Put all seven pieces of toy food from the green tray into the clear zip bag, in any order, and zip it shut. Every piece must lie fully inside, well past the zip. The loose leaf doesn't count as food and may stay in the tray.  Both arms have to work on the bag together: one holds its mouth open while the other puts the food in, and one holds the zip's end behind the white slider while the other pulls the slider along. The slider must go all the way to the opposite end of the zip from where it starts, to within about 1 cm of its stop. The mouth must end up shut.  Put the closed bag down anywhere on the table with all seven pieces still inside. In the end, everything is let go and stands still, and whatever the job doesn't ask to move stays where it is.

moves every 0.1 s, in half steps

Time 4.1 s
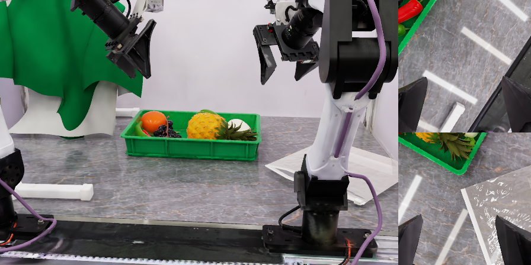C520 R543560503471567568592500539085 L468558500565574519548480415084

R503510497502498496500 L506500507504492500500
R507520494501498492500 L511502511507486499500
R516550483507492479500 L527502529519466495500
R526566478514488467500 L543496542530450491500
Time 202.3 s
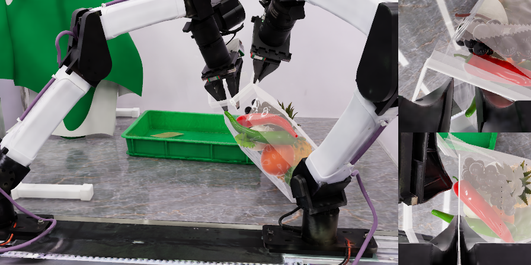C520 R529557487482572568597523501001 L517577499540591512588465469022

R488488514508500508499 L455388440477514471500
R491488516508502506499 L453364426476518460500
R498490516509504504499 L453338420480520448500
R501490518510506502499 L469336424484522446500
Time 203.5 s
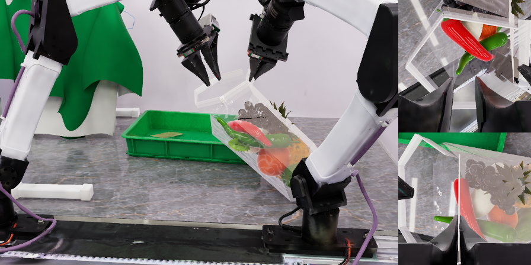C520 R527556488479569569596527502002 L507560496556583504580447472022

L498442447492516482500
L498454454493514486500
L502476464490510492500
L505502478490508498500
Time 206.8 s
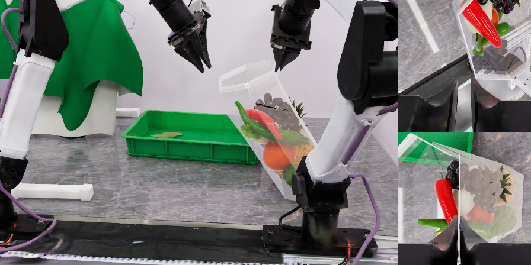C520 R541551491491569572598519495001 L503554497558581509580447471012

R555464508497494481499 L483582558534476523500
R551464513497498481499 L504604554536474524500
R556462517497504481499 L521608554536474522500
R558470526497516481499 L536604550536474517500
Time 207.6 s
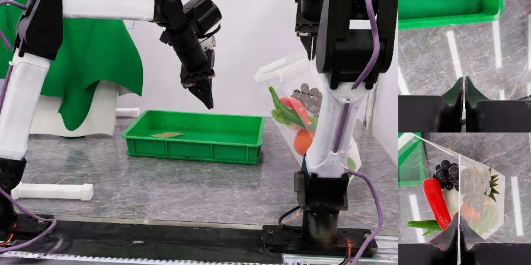C520 R561547500518573566597499474002 L506580507536582545593472477000

R566482549500554489499 L555632540525474517500
R569486548500556489499 L557628535521476517500
R572488545500558489499 L559620529521478517500
R562502534502550490499 L559610529518480514500
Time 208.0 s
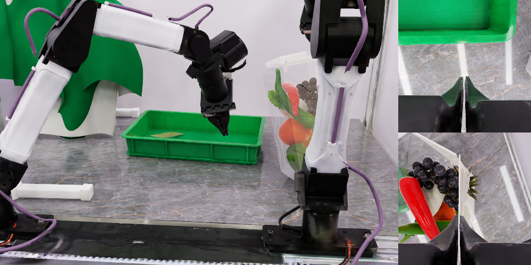C520 R570547509536573558588494453002 L516597510525580554597481483000

R551518523502542490499 L559596531520482510500
R529534508498528488499 L543586531515486506500
R512544507496518488499 L528582531511488505500
R497552512492512484499 L513568536509492504500
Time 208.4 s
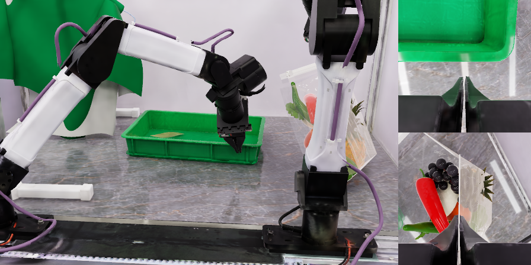C520 R575552511547572551581489442002 L523608512521578559598484486000

R487554516491508481499 L507554540507494503500
R478554521488504478499 L504536547506494502500
R477560523484504476499 L503526549506496502500
R483558519481506477499 L495524554505496504500
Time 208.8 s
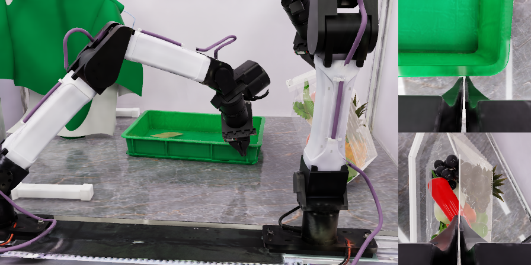C520 R571559514553570548579480443002 L526610515523576561597481487000

R488554514483506478499 L489530552503496508500
R495538507487506484499 L484528528502498510514
R499526497490506487499 L483526510502498512505
R502518494490506492499 L473512476502498512506
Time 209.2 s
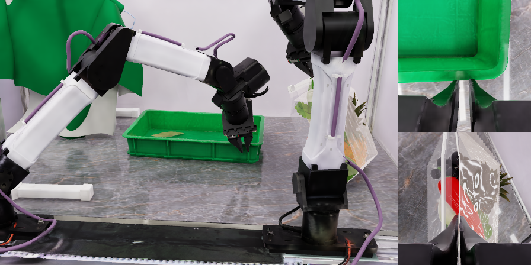C520 R570563516557568546578474443002 L527610518523575562597480487005

R503518493492506492499 L469500450502498512500
R503518493492504494499 L474472433516500498507
R501516492492504494499 L494430420534504480506
R501516492492504494499 L515394426554506458509
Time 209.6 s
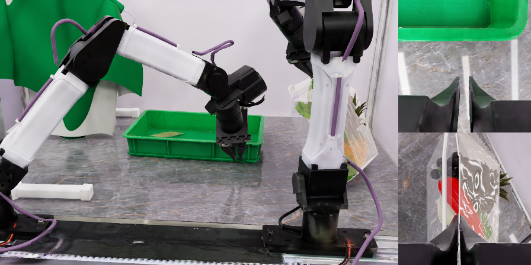C520 R570563517558567545577472442001 L522610507524573564597483483008

R501516492491502496499 L536370444568506440506
R502514490492502499499 L545366460574504431510
R502512490492500499499 L544374468576502432506
R502512490493500501499 L542376468576502432510
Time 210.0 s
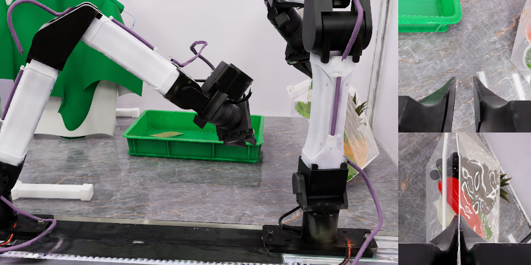C520 R570563517560566544575471441001 L528595495546541579587463468019

R500512489493500501499 L538370462576502432506
R499512491493500501499 L541366459570502436508
R497512492493498501500 L544366456564500440500
R497512492493498501500 L553402461547496459500
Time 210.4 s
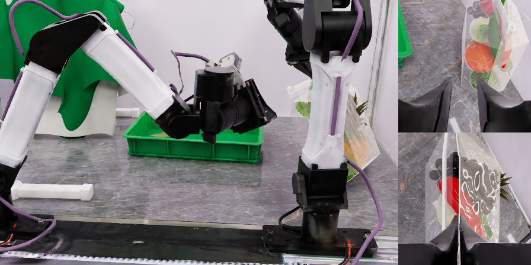C520 R570563517561566544575470441001 L537576487557500582572451451027

R497510492493498501500 L556446465530494480500
R497510492493498501500 L550468480518494492500
R496510494495498502500 L538476488512494498500
R498508495495498502500 L519502495507496505500
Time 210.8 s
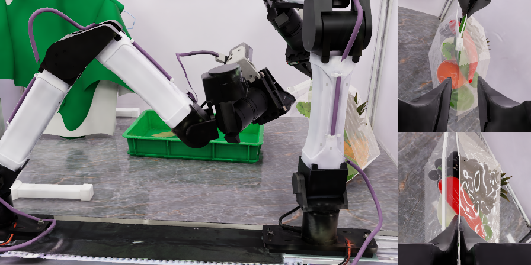C520 R570563517561566544575470441001 L544566483554486583567448447027

R498508495495498502500 L511526500504496510500
R496508494495498502500 L506540500503498514500
R495508496495498502500 L506542500503498514500
R495508496495498502500 L507540499504500512500
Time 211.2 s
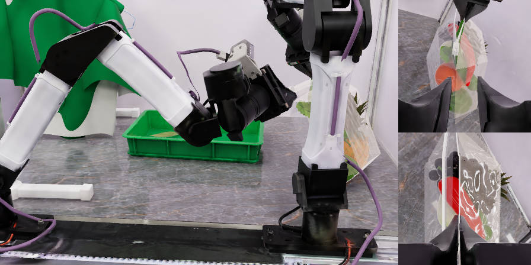C520 R570563517561566544575470441001 L544565483554486583567448448027

R496508494 L507540499504500512500
R496508494 L507536499502500512500
R496508494 L503522497501500507500
R498508495 L501504498
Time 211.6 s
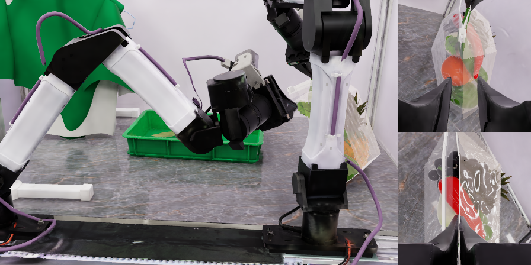C520 R570563517561566544575470441001 L545570483554488583570452447027

R498508495 L499496497
R498508495 L500496500
R496508494 L500496500
R496508494 L500496500
R496508494495498502499 L500496500
R496508494 L500496500
R496508494 L500496500
R496508494 L500496500
R498508495 L500496500
R502496490499498508499 L486494503
R508484486504498512499 L474492506496502500500
R513466479509498519499 L444486514492504503500
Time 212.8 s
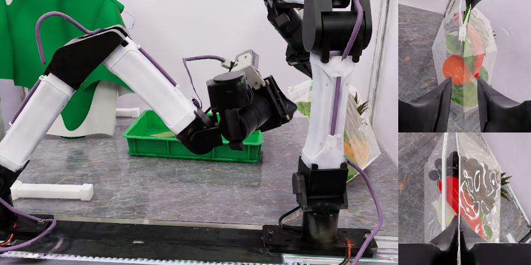C520 R571563516561566544575471440001 L544571483554489583571453447027

R520448474513496525499 L418478520488506504500
R520430472518494529499 L407458520481512505500
R514414476524492530499 L408444523474514504500
R505392483528488527499 L414452519467518512500
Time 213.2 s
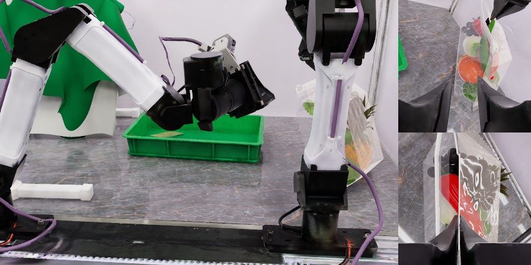C520 R576561512553574542576481438002 L532563485558496582570451448027

R498374488533486525499 L420474510461522521500
R472380478532470522499 L423498503455526529500
R450398464529456519499 L423518498450528536500
R429420451525444517499 L424524496447530539500
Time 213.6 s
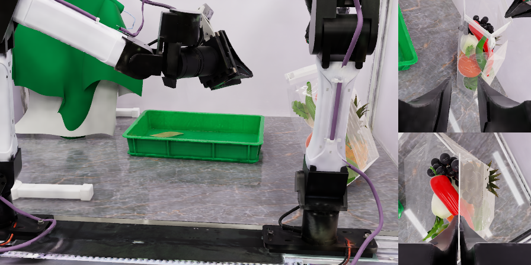C520 R574552508541577550582493444002 L521555487565514575569448450027

R420432447526438515499 L423512492446530536500
R419444451525434513499 L423496487445530533500
R418450457525432513499 L418490483445530533500
R416450463528432512499 L423492481445530533500
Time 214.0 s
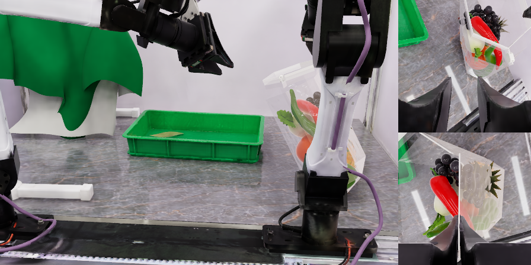C520 R564551497520579558594502465002 L511549489570538561570446453027

R412450466530432512499 L427498478445528533500
R411458469531440519499 L436504476445528533500
R409466473531446524499 L445508475445528533500
R410474482530458526499 L460518477441530538500
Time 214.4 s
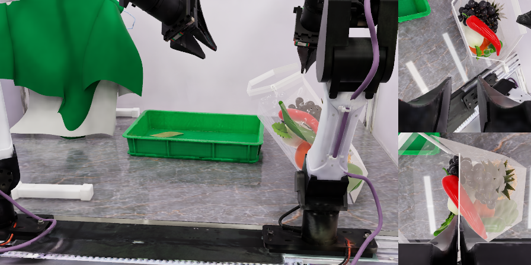C520 R553553490498579561598512487002 L504542489571556543570444457027

R410478493530468526499 L469526476435534542500
R411472506530478521499 L483538473443530537500
R414466514531488519499 L491548470455524531500
R418462520532496518499 L493554465467518523500
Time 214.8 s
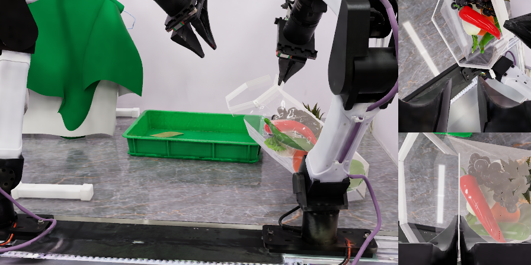C520 R540558485482579559598521501001 L504544488565573521574445462027

R425462523532502516499 L501542472478512517500
R442458526533508514499 L511528483485508509500
R451452529535510515499 L519522491489506506500
R469442533537510515499 L523522492491506505500
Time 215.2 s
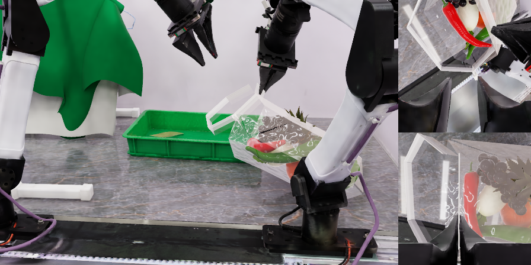C520 R531562484481580557598522501001 L505547487562577515576446463027

R481436535538510514499 L524524490492506503500
R488432534535506515499 L517520490492504503500
R486432533535504515500 L510514491493502501500
R487434531533502514500 L506510496494502500500
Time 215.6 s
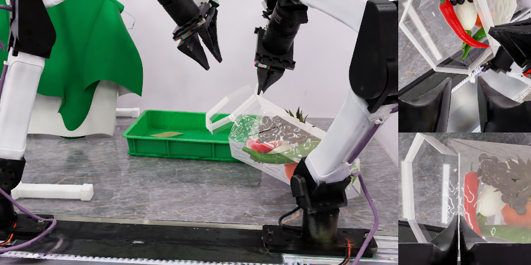C520 R531562484483579559597523498001 L507549486561578513576447462027

R487434531534500512500 L504508495
R487436531532500511499 L504508495
R485442531530498510499 L503508497
R485450531525498508499 L503508499
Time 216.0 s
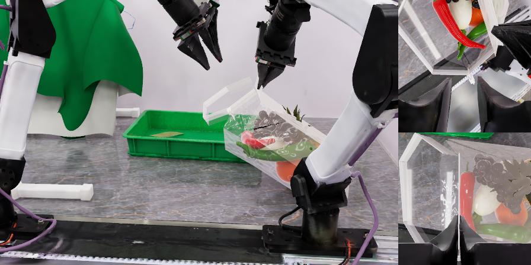C520 R531560484482575563597525499001 L507549486562578512575446462027

R488460530521498507499 L503510499
R490470524516498504499 L504510502
R494480519512498503499 L503510503
R498488510506498500499 L502508505
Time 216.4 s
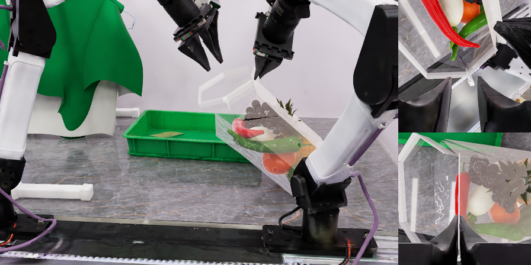C520 R529555488479569569596528501002 L507549485562578510575445462027

R500496504 L501506503
hold
R503504499
R503504499
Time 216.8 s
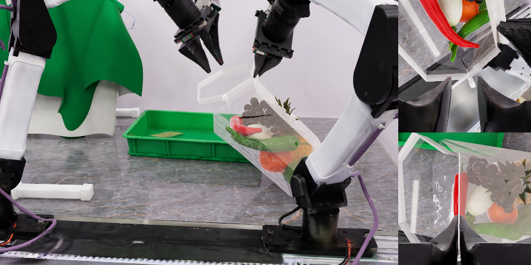C520 R529554488478568570596528502002 L508550485562578510575445463027

R503504499
R501504498
R501504498
R501504498
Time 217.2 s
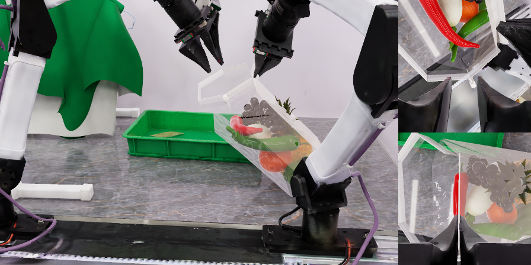C520 R529554488478568570596528503001 L508550485562578510575445463027

hold
R499504497
R501508503498500495499 L495500502
R504512506498500488500 L493502501
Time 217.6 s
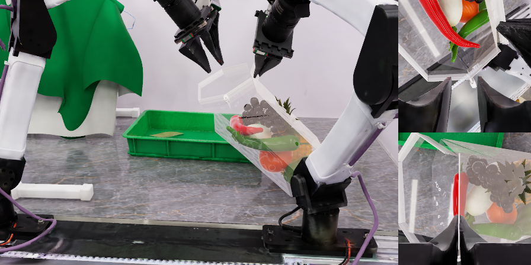C520 R529554488478568570596527503001 L508551485562578510575445463027

R509522515499502476499 L488506502
R515528521500502463499 L485502500
R520534524501504451500 L482494501
R528536527502506442500 L478482500504500495500
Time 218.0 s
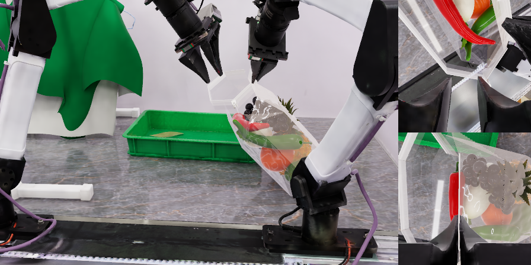C520 R528558490486572568599514506001 L507556485558581508577448464027

R533536525505508437499 L478472502506500492500
R537536520506510433499 L478470502506500492500
R537530515507510442499 L480472502506500492500
R539526510506512450499 L484474502505500493500
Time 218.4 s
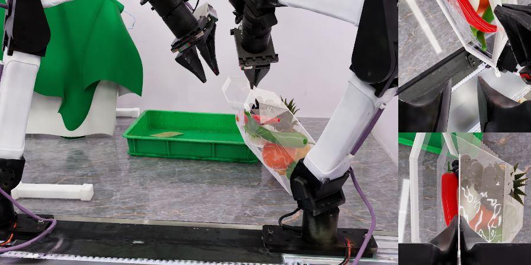C520 R528562493501572570599490508002 L505556485559580509577447465027

R539522505505512463499 L488476502505502493500
R539520501503512473499 L489476500505502493500
R534520497500512478499 L489476500505502493500
R528520496499510482499 L489476500505502493500
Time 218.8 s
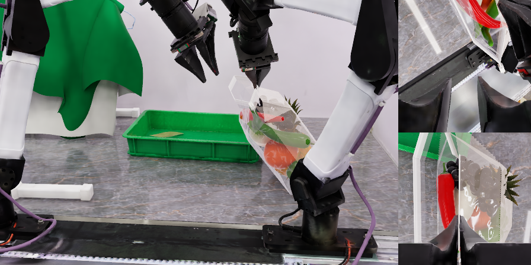C520 R530561494508569572598483506002 L505555485559580509577447465027

R526522496498510484499 L489476500505502493500
R524522495497508486499 L494480500504502495500
R520520493496508488499 L496492498
R516516494495506491499
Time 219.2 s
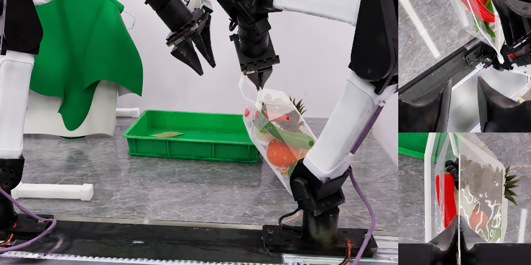C520 R531563494512568572598479504001 L504551485562578511575445463027

R509510493496504494499 L502508501
R508510492495502496499 L502508501
R506508492 L502508501
R504506491 L502508501
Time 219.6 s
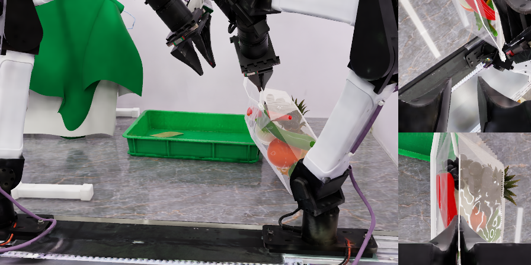C520 R532563495515568572597476502001 L504551485562578511575445463027

R502506490 L502508501
R502506490 L502508501
R501506492 L502508501
R500504494 L502506501
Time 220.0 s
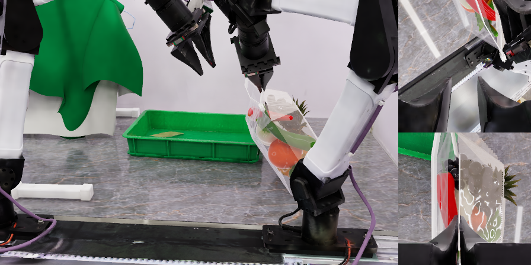C520 R533564494516568571597476502001 L504551485562578511575445463027

R500504496 L502506501
R500504496 L502506501
R500504496 L502506501
R500504496 L502506501
R500504496
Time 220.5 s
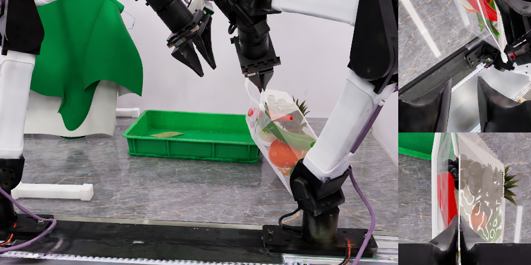C520 R533564494516568571597476502001 L504552485562578510575446463027

R500502496
R500502496
R499502497
R499502497
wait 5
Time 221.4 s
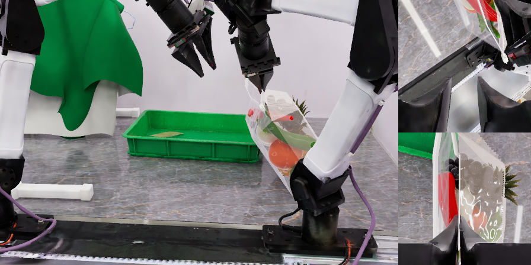C520 R532564494515569571597476503002 L504553485562578510575446463027

hold
hold
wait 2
R502500501501500509499 L507500494498494499500
R504502500501500518499 L514504488494490498500
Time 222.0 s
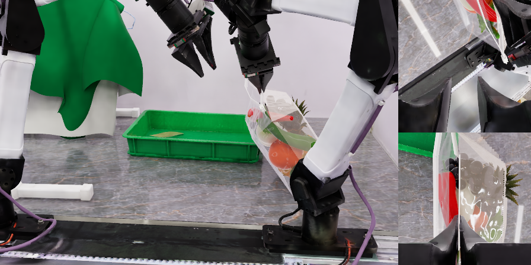C520 R532564493514570570597477503002 L504553485561578510575445464027

R506506500504500543499 L525506482491484496500
R508508501507502561499 L531510478490478494500
R505510504509500582499 L539506475490474492500
R500516506509498588499 L540502476491472490500
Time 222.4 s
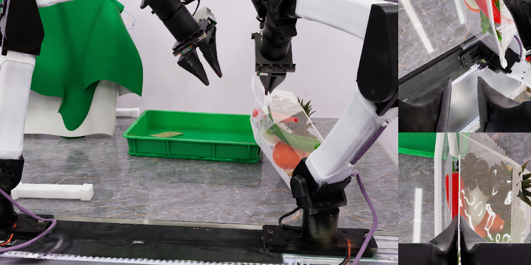C520 R537564492496568573600508498002 L507557482560580510579444473027

R489520511508492590499 L539492479492470488500
R485522511507488587499 L540486482493468486500
R477518508506486570499 L538486481493468486500
R476502510507486555499 L538486481491468485500
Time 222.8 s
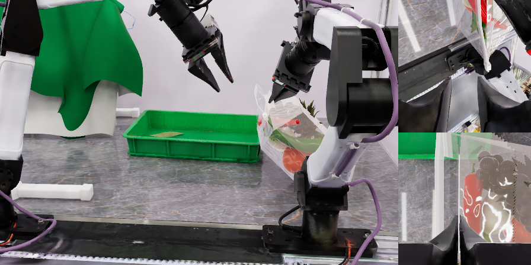C520 R539570491472562573589546496001 L513559478560579512580441486027

R477488514510488534500 L537488483493468486500
R482480516513492521499 L538490486493470486500
R482478518512492514499 L538492492495474487500
R482478518512494512499 L538496496496478488500
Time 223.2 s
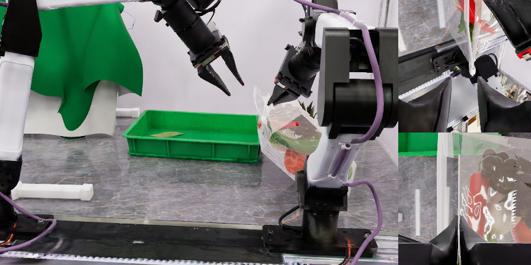C520 R538571491466560573585552497002 L517559475562577515578438497027

R483478519512494512499 L537504505499484491500
R485478520512494512499 L536514506502488494500
R486478518511496509499 L536522506502492496500
R490478518510496506499 L536524506503494499500
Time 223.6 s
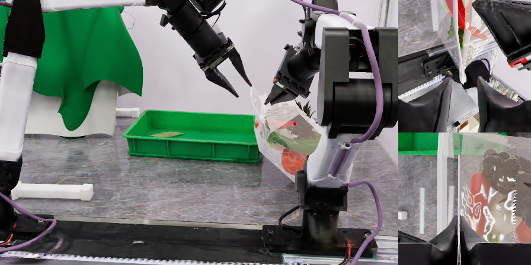C520 R536570491462558572583555499002 L521561476563576517577436501027

R495480517509498504499 L528516505503494497500
R500484515511500500499 L520506504503496497500
R504486512510502498499 L514496502504496495500
R505488509509502495499 L511494500504496495500
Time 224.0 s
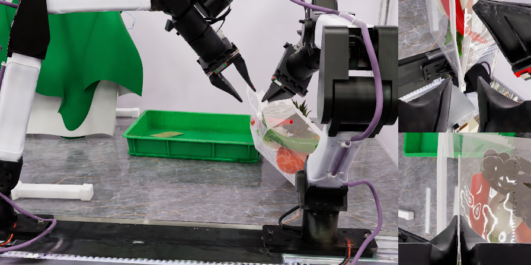C520 R535569492460556573581558500002 L523563476562576517577436502027

R508490508507502494499 L511494500503496497500
R508492506507502494499 L508496501
R508494506507502494499 L506496500
R507494505507502494499 L506496502
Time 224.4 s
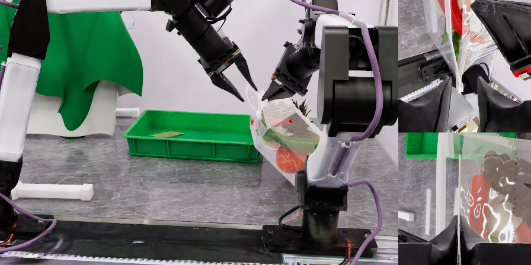C520 R535568493460555573581558501002 L524563476563576519577436502027

R505496504504500495499 L504498502
R507500503
R507502503
R506502502
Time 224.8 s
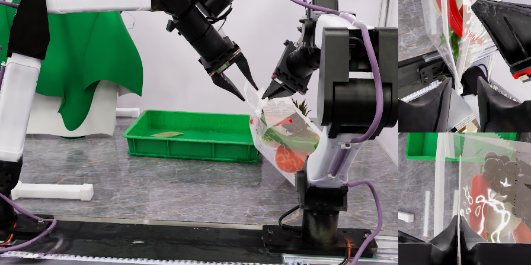C520 R535567493460554574582558502002 L524562476563575520576436502027

R504502502
R504502502
hold
hold
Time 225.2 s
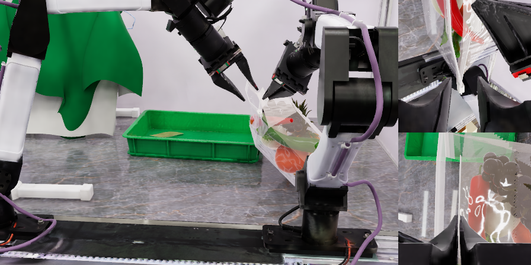C520 R536568493460554574582557503002 L524562476563575520576436502027

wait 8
L491492501500504500500
L480484502499508502500
R496492494498500499499 L461474505500520504500
R494484493496500498499 L440462508504530506500
R490476492494498498499 L434468512508548508496
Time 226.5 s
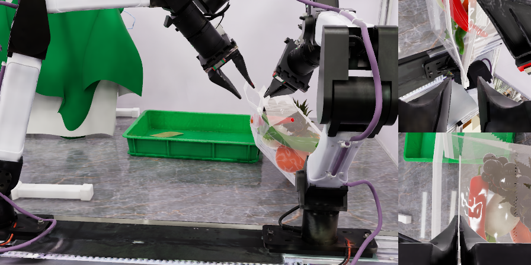C520 R536566494462554575583556501001 L521561476563576515578437497027

R488474488493496497499 L434482512510564508500
R483476484490494498499 L441494501511578509500
R482478482488494497499 L448510494511586509500
R481482479487494499499 L453528489511586511500
